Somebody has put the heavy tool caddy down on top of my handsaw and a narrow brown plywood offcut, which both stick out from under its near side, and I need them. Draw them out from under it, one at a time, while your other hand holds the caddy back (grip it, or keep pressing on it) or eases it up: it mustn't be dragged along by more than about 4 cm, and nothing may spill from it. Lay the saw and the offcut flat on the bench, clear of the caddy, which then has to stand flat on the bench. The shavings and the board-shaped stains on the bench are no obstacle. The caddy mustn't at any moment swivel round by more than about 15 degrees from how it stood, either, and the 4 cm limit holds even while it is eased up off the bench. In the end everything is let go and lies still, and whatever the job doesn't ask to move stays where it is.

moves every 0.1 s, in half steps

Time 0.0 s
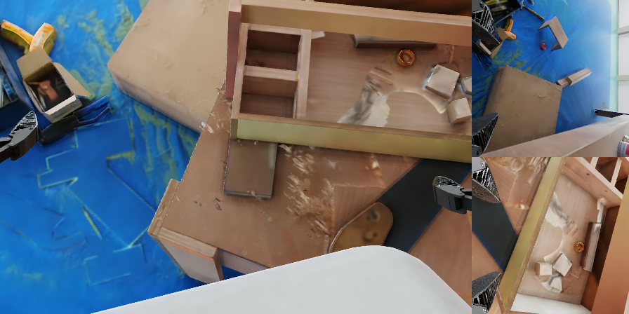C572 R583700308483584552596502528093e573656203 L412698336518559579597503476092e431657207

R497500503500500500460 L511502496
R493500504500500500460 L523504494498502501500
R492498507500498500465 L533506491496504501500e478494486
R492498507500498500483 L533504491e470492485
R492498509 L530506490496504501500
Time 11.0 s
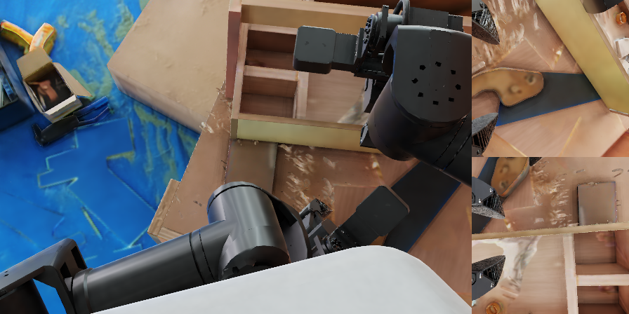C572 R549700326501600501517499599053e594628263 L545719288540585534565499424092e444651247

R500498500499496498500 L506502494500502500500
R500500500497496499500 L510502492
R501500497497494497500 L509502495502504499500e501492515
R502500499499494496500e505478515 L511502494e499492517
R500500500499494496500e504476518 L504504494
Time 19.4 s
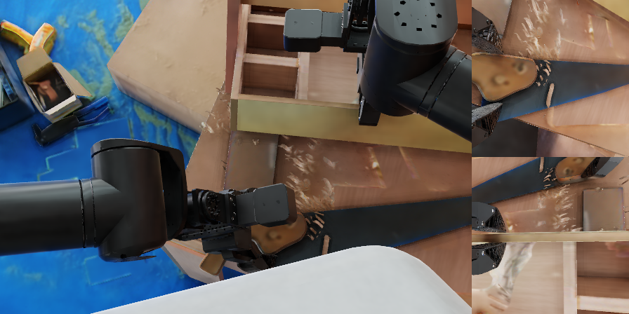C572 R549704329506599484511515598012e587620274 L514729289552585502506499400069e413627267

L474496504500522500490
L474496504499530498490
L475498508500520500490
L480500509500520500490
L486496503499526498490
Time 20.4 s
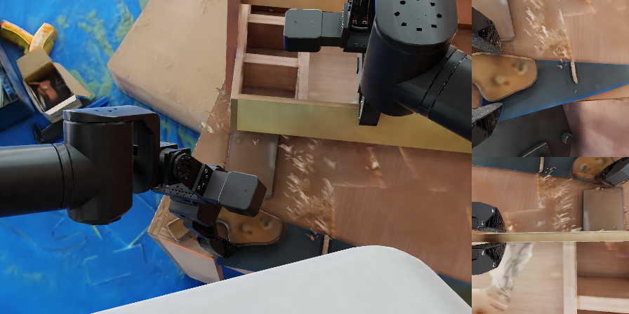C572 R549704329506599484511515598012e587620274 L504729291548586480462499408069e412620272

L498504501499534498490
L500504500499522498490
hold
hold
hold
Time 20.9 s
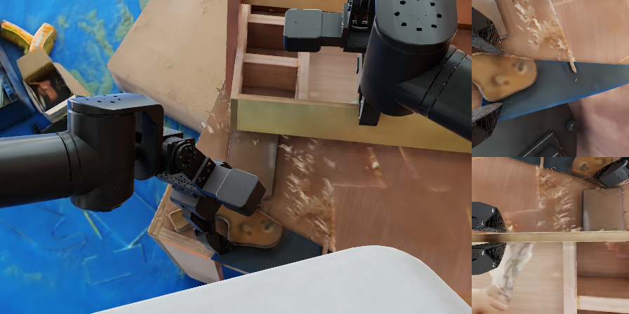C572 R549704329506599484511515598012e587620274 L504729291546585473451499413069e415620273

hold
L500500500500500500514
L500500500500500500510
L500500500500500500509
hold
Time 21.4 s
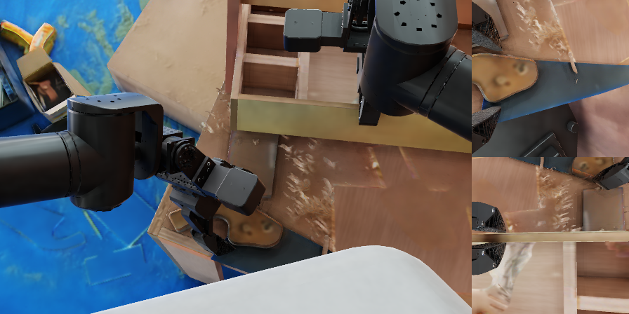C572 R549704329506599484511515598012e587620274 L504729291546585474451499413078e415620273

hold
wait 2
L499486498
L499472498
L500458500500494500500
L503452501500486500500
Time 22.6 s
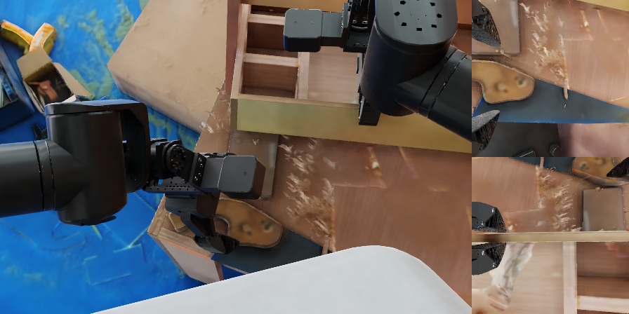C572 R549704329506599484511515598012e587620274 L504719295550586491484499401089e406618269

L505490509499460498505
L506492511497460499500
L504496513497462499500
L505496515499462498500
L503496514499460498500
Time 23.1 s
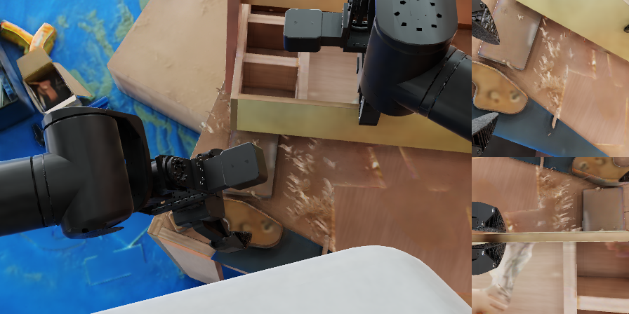C572 R549704329506599484511515598012e587620274 L504719299550586510521499402092e405624264

L503498514499460498500
L503498514498462501500
L505500515498462501500e516546467
L508500516499460498500e519550462
L505502515499458496500
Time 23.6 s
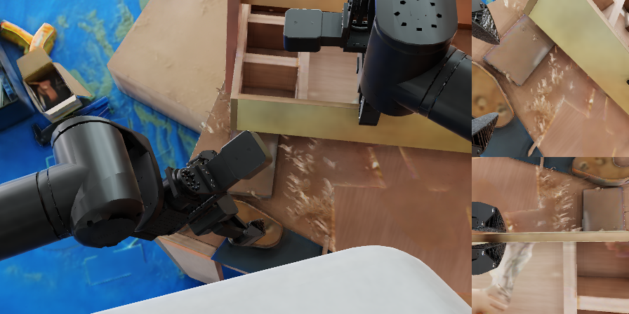C572 R549704329506599484511515598012e587620274 L504719304543586527554500416092e408634257

L503504516497460499500
L503504516497460499500
L503504516499460498500
L503508514499460498500
L502508512497460499500
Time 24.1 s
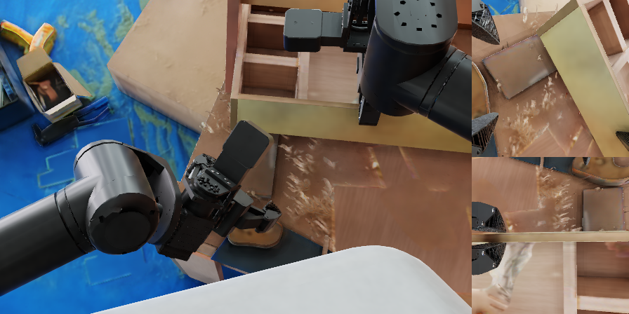C572 R549704329506599484511515598012e587620274 L504720308531586541580500440092e414643250

L501508510497460499500
L502506512497462499500e542538463
L503506503497478499500e531526473
L502506506497474499500
L496506512501464502500
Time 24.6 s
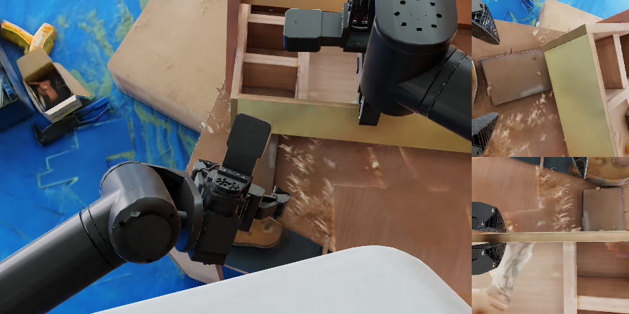C572 R549704329506599484511515598012e587620274 L504720312517586548594500466092e422649243

L504508507497460499500
L504510505497462499500
L501506504497476499500
L501504497497494499500
L496502501
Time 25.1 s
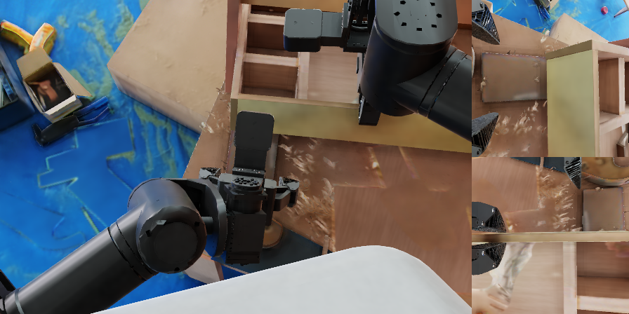C572 R549704329506599484511515598012e587620274 L505721313508587550599499486092e430653239

L496502499
L496502499
L496502501
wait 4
L500506500
L499512503500498500500
L499514504
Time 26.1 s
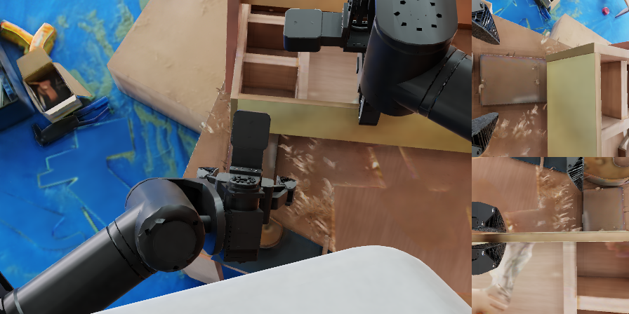C572 R549704329506599484511515598012e587620274 L504723314507587549599499487092e430653239

L503510501
L504510501
L505512503
L503514503
L504512505503498501500
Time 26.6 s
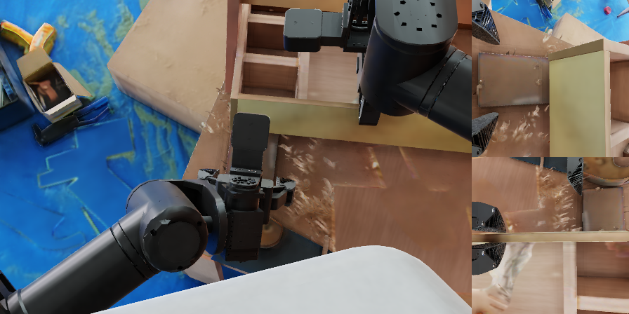C572 R549704329506599484511515598012e587620274 L504726314507587549599500487092e431653240

L504506505
L506508500e498494513
L505512503e497494516
L500514506
L499514504
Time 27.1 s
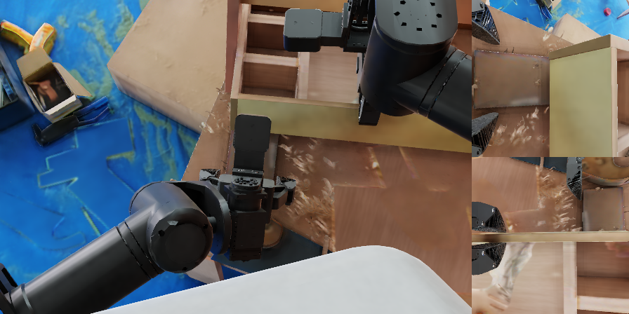C572 R549704329506599484511515598012e587620274 L504729315506586550599500488092e431653241

L501506504
L505506503
L506510504
L504512505
L503506503500500500460
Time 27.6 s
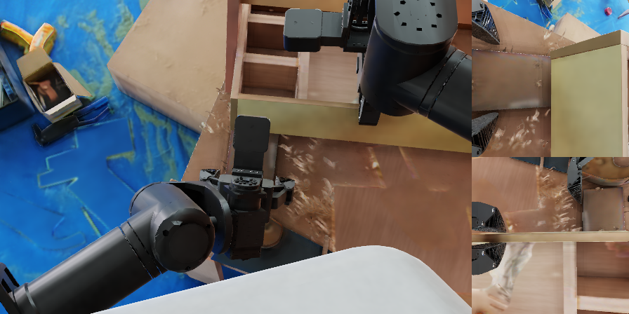C572 R549704329506599484511515598012e587620274 L504732316506587550599500488090e432653242

L505502503500500500460
L505500503500500500460e497494511
L503500501500500500460e495494510
L501500502500502500460
L500500500500502500460
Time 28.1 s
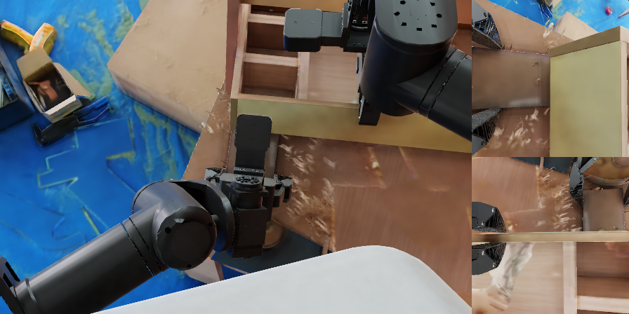C572 R549704329506599484511515598012e587620274 L505732316506587549599500488081e432652243

hold
hold
hold
hold
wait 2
L511498496500508500490
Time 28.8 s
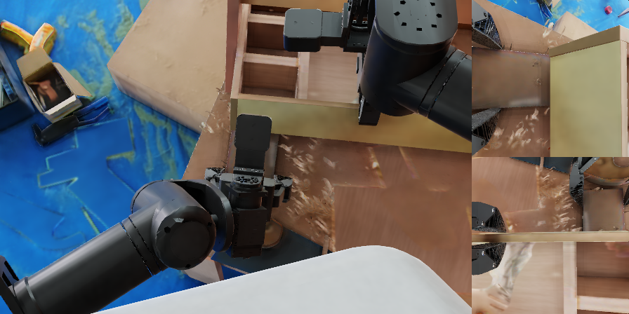C572 R549704329506599484511515598012e587620274 L505732316507587549599500487081e431652243

L523498492500516500490
L540498489502530499490
L551498487502538499490
L552498487500540500490
L551498489500540500490
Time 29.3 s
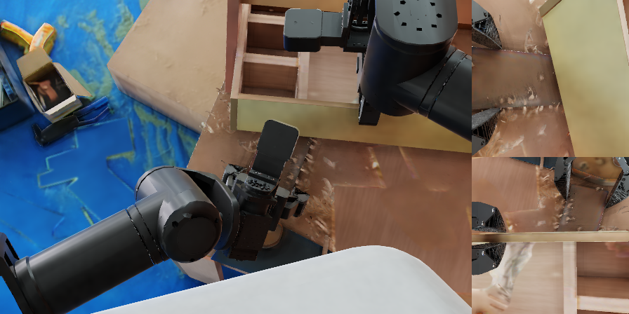C572 R549704329506599484511515598012e587620274 L515732313521587545591499459081e431649250

L552498491500542500490
L552498491501542502490
L547498490501542502490
L547498490502542499490
L542498492502540499490
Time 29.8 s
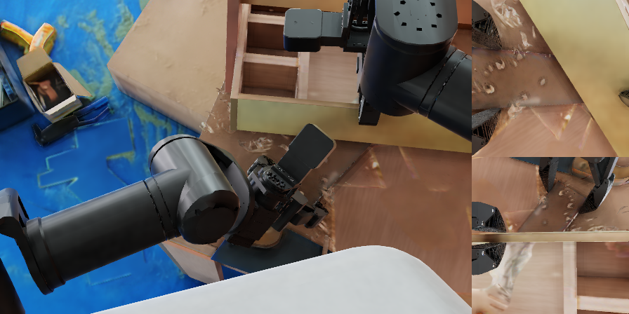C572 R549704329506599484511515598012e587620274 L527732310537586534570499428081e434643260

L540498489501540502490
L538498487501540502490
L537498485502542499490
L534498487503542501490
L532498487503540501490
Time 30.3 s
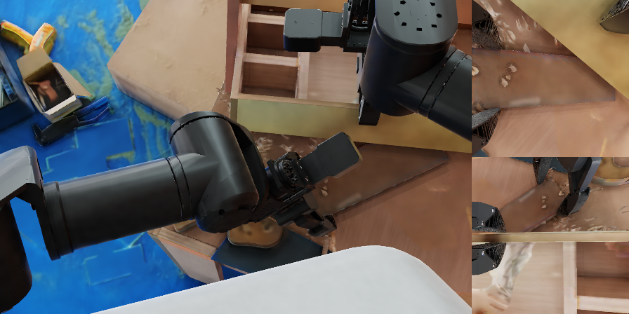C572 R549704329506599484511515598012e587620274 L535732307546587520542499409081e438636268

L531498485502540499490
L526498489502538499490
L517498494503524501490
L515498495503522501490
L518498492500526500490
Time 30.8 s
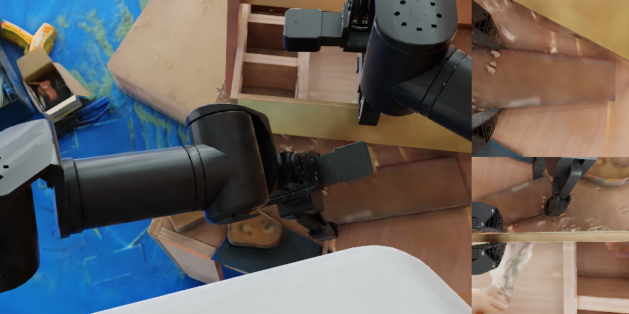C572 R549704329506599484511515598012e587620274 L540732303550587506513499401081e443631273

L519498494500524500490e520494504
L512498498502514499490e512502498
L515498495500516500490
L518498492500524500490
L519498494502528499490
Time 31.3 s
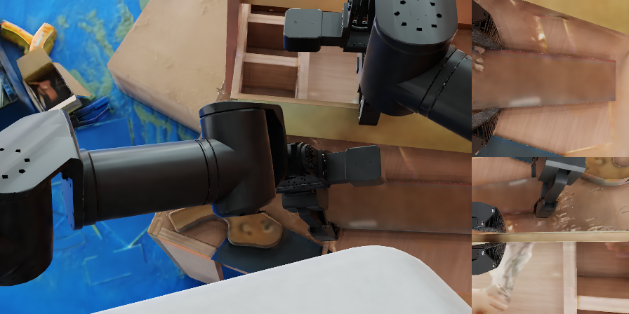C572 R549704329506599484511515598012e587620274 L543732302550587496494499400081e447629274

L512498498502516499490
L507498502
L504498501
L504498501
L504498501
L504498501
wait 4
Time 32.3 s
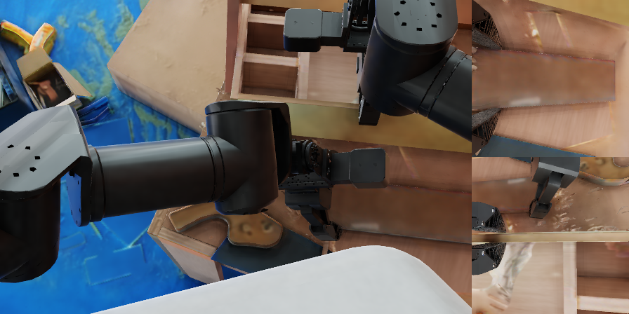C572 R549704329506599484511515598012e588620274 L544732302550587494489500401081e448628275

R501506497 L500498500500500500514
R501510496502500499490 L500498500500500500512
R500514494504500501490 L490494501500500500510
R501516489 L479490501500500500506
R501516489502500499490 L470488504
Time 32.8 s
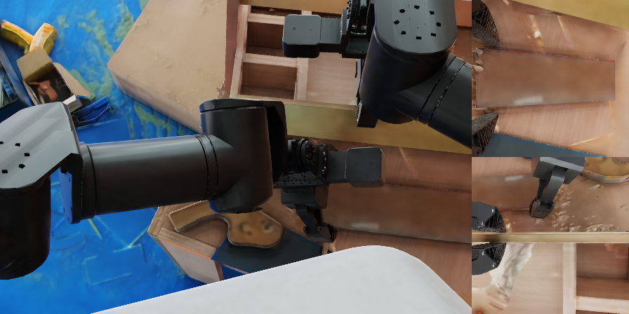C572 R549705329505599487511512599012e588621273 L542731302550587494489500401092e446627276

R503516489e506500498 L470486504
R502518487502500499490e508498497 L472484503
R504514488 L476486504e472504497
R504512488501500497490 L475490502e470506493
R503516489 L473492496
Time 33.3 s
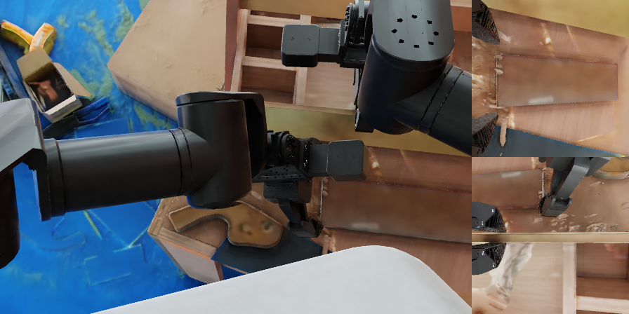C572 R549707329505599490511509599012e589621272 L536727303550587495489501401092e439626276

R502518487501500497490 L470492498
R504518486 L470490499
R502518487502500499490 L470490499
R502518487 L470490499
R502518487502500499490 L468490500
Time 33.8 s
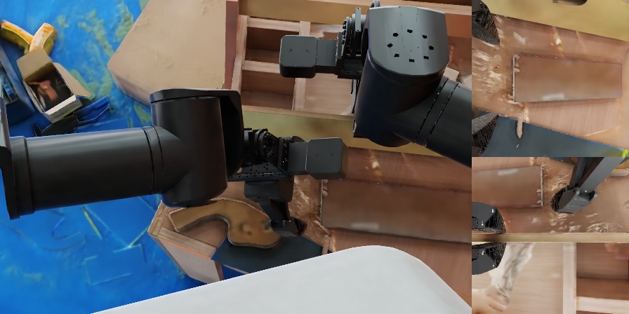C572 R549710328506600493511506599011e590623271 L530725303550587495489500401092e432625276

R503516489 L470492499
R503516489 L470492498
R503516489502500499490 L470492498
R502518487 L469492496
R502516487 L469492496
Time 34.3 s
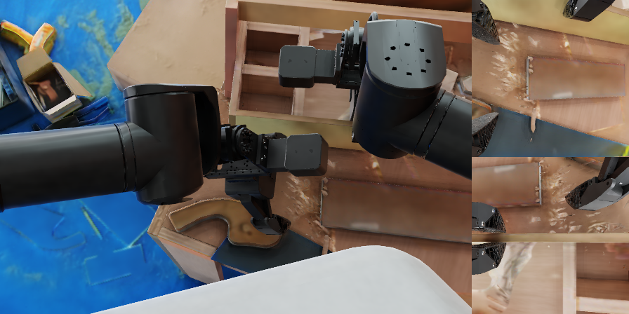C572 R549713327506600496511503599011e590625269 L522722303550587495489501401092e424622276

R503516489502500499490 L466492494e469500489
R503516489 L467492496e469500489
R501512489 L480494496
R501512489 L482492496
R501514489500500500490 L475490496
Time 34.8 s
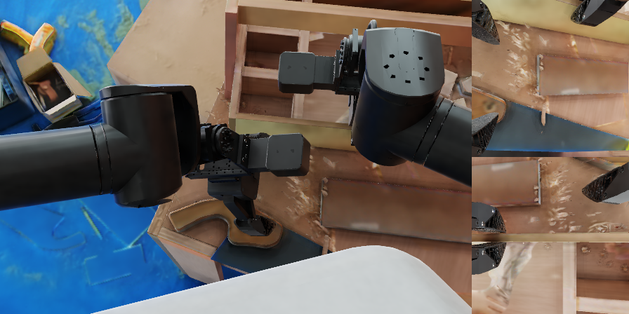C572 R549714326507600498511501599011e590626268 L516720303550587495489500401092e419621274

R503516489 L470488499
R500514487499500498490 L477490499
R501512489499500498540 L489496497
R503512489499498498540 L496500495
R501512485497498499536 L499500496
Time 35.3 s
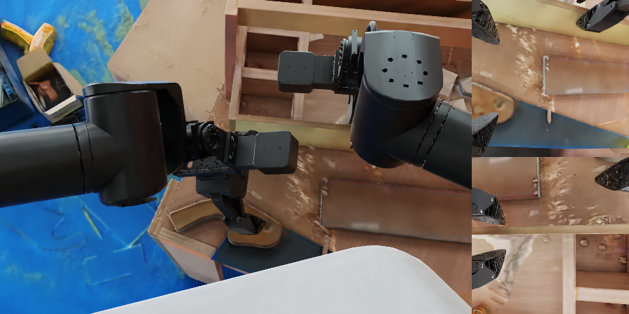C572 R549714329507600503511497599041e590626268 L513718303550587495489500401092e415620274

R499518473492500501517 L497500497
R501520470492500501506 L497502497
R502516474494500500500 L497502497
R501510485
R499506492
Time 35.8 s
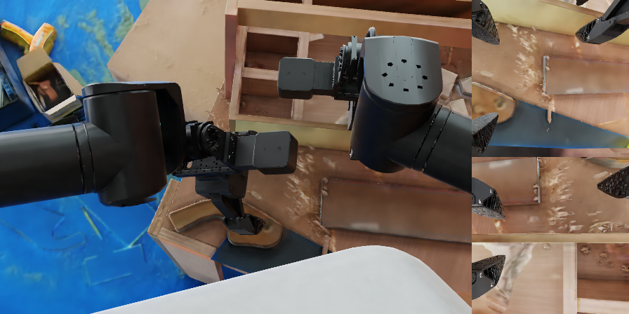C572 R549716326507600500511499599052e591627267 L513718303550587495489500401092e415620273

R500504494
R499490496
R497478497
R497476505
R498476507
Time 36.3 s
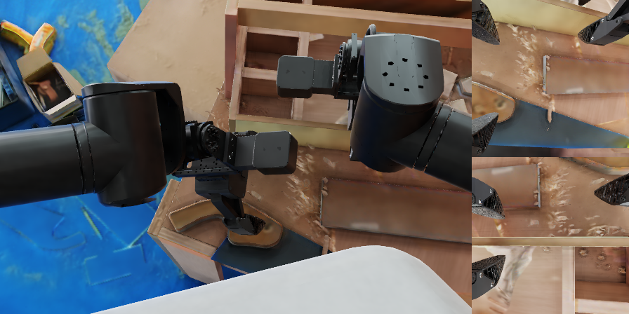C572 R548713325507600499511500599052e591626268 L513718303550587495489500401092e415620273

R499474504
R499474504
R498476507
R499480504
R500480506
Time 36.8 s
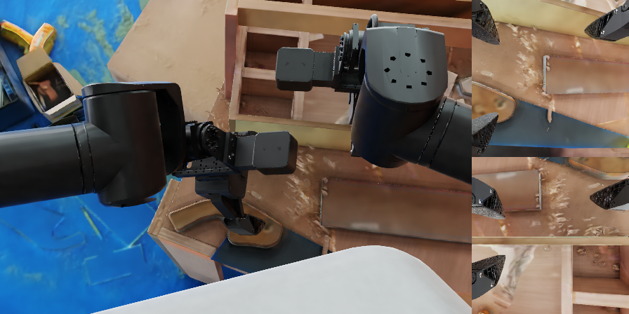C572 R547708325507600499511501599052e592623269 L513718303550587495489500401092e415620273

R499482504
R499484504
R501488504
R501488504
R501488504
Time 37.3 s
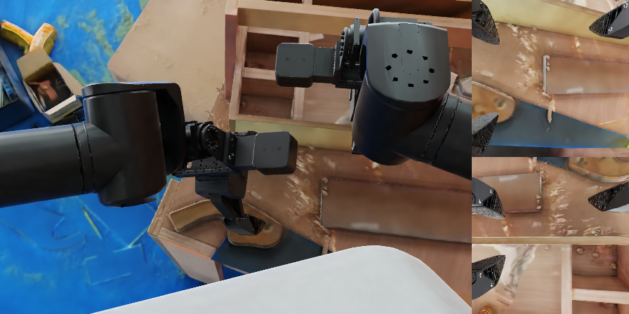C572 R547705325507600499511500599052e593622270 L513718303550587495489500401092e415620273

R499488504
R501488504
R499486504
R502486506
R500488506
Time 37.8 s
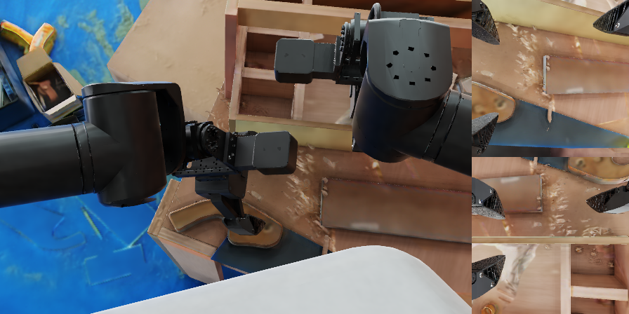C572 R547702325507600499511500599052e593621270 L513718303550587495489500401092e415620273

R501488504
R499488503
R499488504
R501488504
R501492504
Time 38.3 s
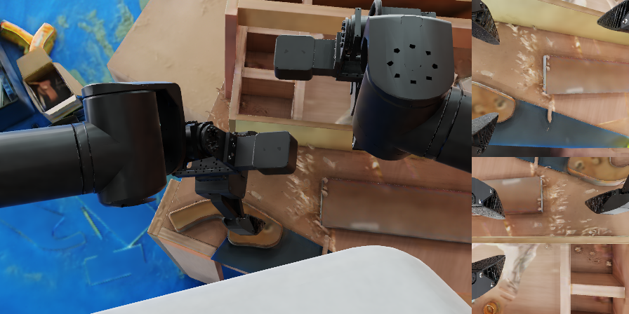C572 R546700325507600499511500599052e593620271 L513718303550587495489500401092e415620273

R501496504
R501496504
R501496504
R501498504
hold
hold
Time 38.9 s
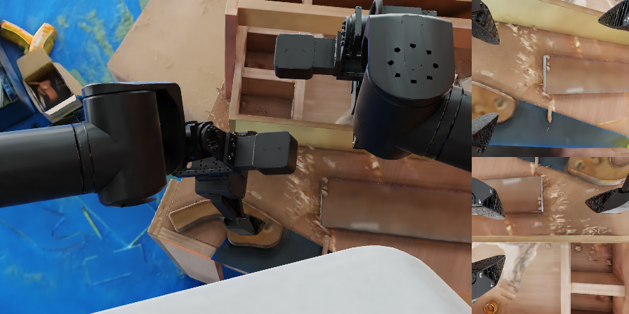C572 R547700325507600499511500599052e593619271 L513718303550587495489500401092e415620273

hold
hold
hold
hold
hold
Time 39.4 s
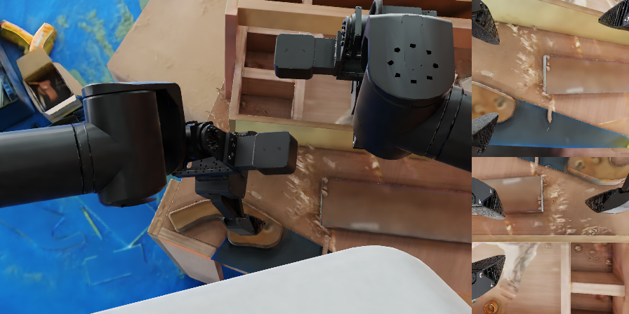C572 R547700325507600499511500599052e593619271 L513718303550587495489500401092e415620273

hold
hold
hold
hold
hold
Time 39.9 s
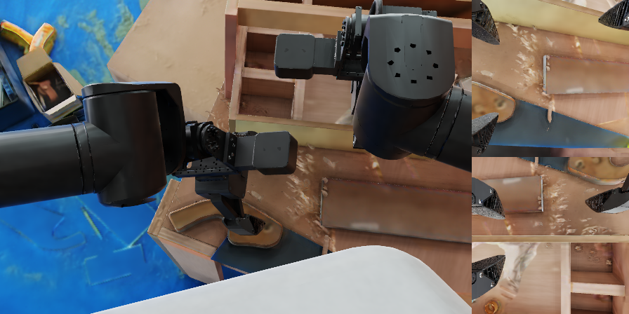C572 R547700325507600499511500599052e593619271 L513718303550587495489500401092e415620273

done
